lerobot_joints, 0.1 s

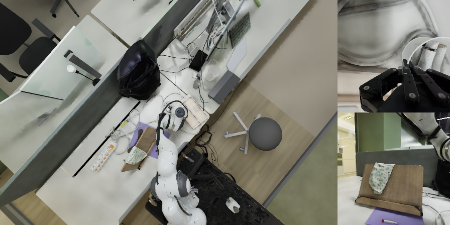R joints -24 54 -26 -87 41 138 21, 516 -509 61, 14 -1 -99, 99 -3 14, 4. Camera 484 -412 1295, 4 -5 -100, -77 -64 0
{"j1.pos": -24.1, "j2.pos": 54.5, "j3.pos": -25.9, "j4.pos": -87.2, "j5.pos": 41.0, "j6.pos": 137.8, "j7.pos": 21.2, "grip.pos": 5}

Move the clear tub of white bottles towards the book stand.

{"j1.pos": -24.0, "j2.pos": 54.1, "j3.pos": -26.0, "j4.pos": -87.6, "j5.pos": 41.0, "j6.pos": 137.8, "j7.pos": 21.2, "grip.pos": 0}
